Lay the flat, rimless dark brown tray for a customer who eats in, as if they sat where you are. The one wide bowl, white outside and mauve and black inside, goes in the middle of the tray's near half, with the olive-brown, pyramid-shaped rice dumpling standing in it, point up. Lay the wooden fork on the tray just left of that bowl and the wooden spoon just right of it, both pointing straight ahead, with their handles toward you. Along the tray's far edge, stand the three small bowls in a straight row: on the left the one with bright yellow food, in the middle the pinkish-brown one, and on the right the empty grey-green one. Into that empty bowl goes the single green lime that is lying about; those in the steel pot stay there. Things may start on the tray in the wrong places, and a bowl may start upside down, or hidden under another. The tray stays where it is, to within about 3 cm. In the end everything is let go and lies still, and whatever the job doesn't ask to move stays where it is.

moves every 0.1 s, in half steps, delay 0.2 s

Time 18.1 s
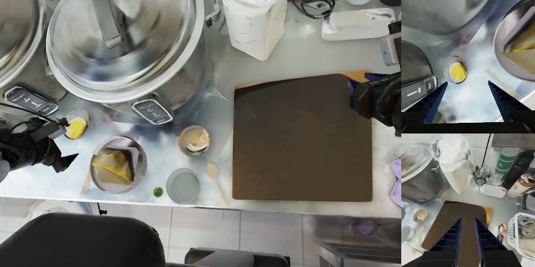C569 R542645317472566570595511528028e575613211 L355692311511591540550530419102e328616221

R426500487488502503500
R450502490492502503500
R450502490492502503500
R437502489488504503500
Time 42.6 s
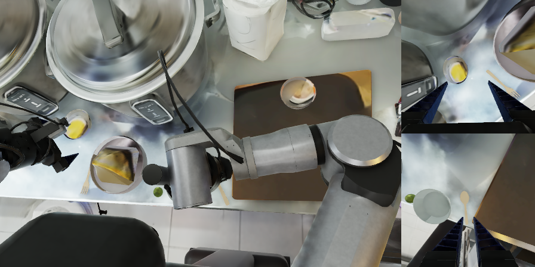C569 R466697278493599515592501538025e532621274 L355692311511591540550530419102e328616221

R496512493498496501500e497496502
R494512494498494501500e495496503
R499508498
hold
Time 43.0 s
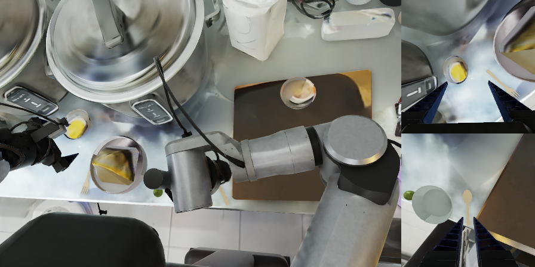C569 R465699277492599514591502541025e532622274 L355692311511591540550530419102e328616221

hold
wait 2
R497522502
R495544503
R497556502
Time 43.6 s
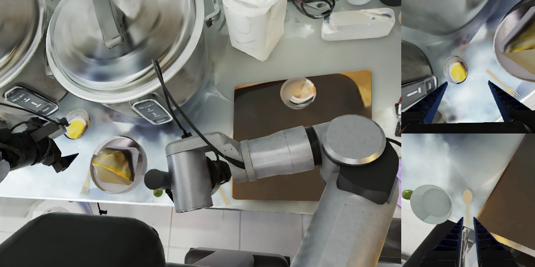C569 R465702277491599515591502541025e531624274 L355692311511591540550530419102e328616221

R497558502
R499546503
R501532502
R499514503500502500474
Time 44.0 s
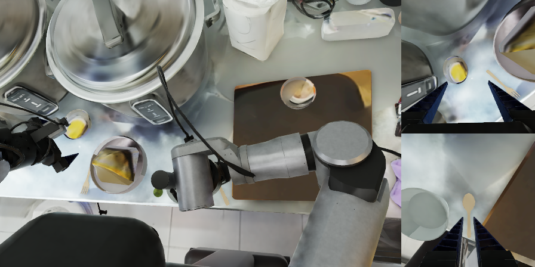C569 R464712278492599515591502541025e530628273 L355692311511591540550530419102e328616221

R500504500500502500474
R501502497500500500487
R501500497500500500491
R501498497499500498491
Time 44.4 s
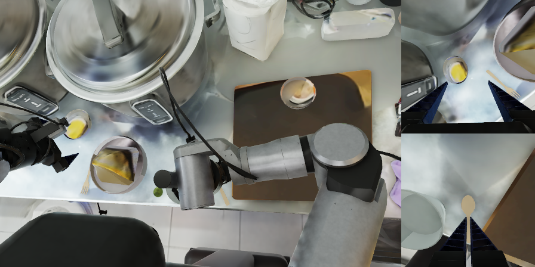C569 R464713278492599515591501541009e530629273 L355692311511591540550530419102e328616221

R502500499499500498491
R501480502500502500491e504498499
R504460502e507490500
R538446506500510500491
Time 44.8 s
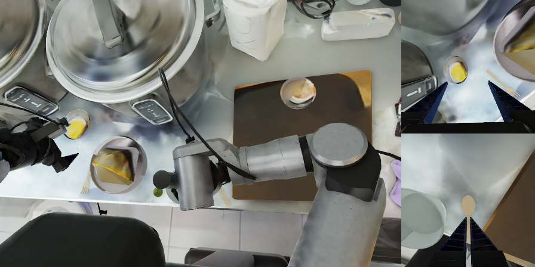C569 R464711278492599514591501541009e532627272 L355692311511591540550530419102e328616221

R573440511500518500491
R579460514502516499491
R573482511501512502491
R571494505498510501491
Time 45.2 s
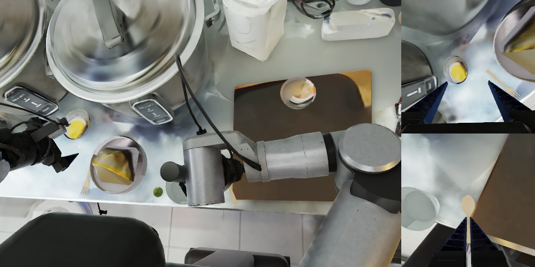C569 R478702280494599515595501531009e542623269 L355692311511591540550530419102e328616221

R547494505500508500491
R545496506500506500491
R561498507501508502491e549492458
R574500510502510499491e555490449
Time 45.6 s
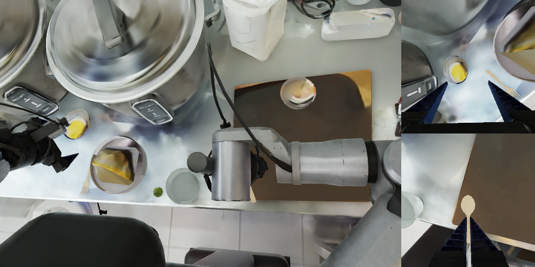C569 R487701281494599515596502527009e551619263 L355692311511591540550530419102e328616221

R546500503500506500491
R545498506500508500491
R561498507500508500491
R574498510500510500491
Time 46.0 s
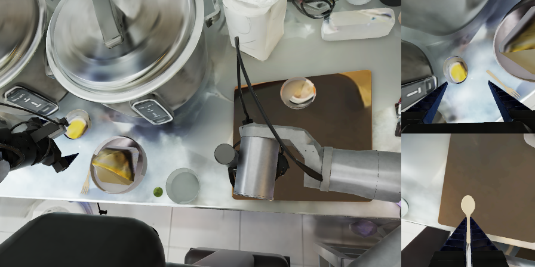C569 R499701282495599515598501522009e560616254 L355692311511591540550530419102e328616221

R548498506500508500491
R549498508500508500491
R561500507500508500491
R577500511502512499491
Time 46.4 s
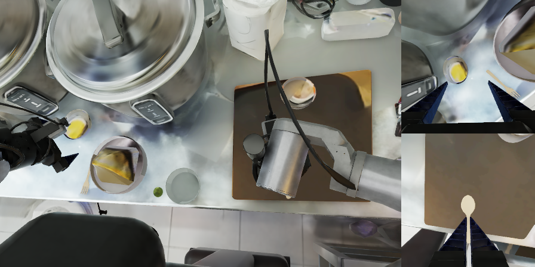C569 R510701283496599515599502517009e566611247 L355692311511591540550530419102e328616221

R548498506500508500491
R549498508500508500491
R562498509500508500491
R579500509502512499491e515484458
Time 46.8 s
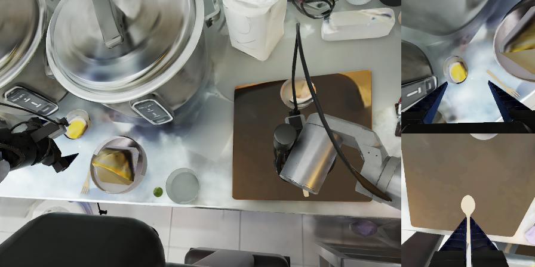C569 R524701285497599515599502510009e570607239 L355692311511591540550530419102e328616221

R549500508502508499491e510494472
R548500506500508500491
R562500509500508500491
R574502510502512499491
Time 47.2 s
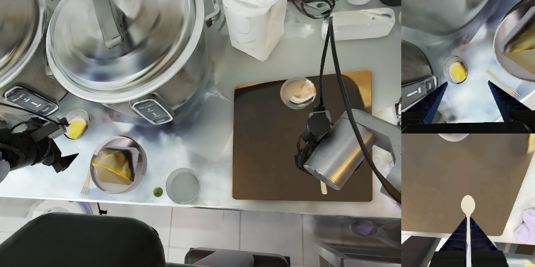C569 R534701286497599516600502506009e572604233 L355692311511591540550530419102e328616221

R551502507502508499491
R537510504499506498491
R529516504500506500491
R528518503500506500491
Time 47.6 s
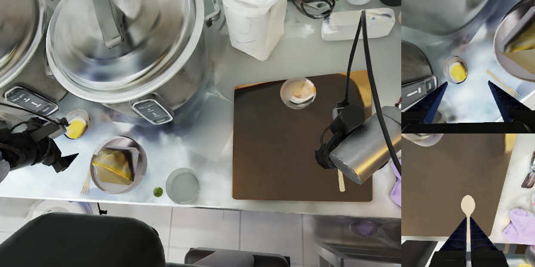C569 R545702288499599516600501500009e573602230 L355692311511591540550530419102e328616221

R524516500
R517512500500504500491
R506512498
R502512499
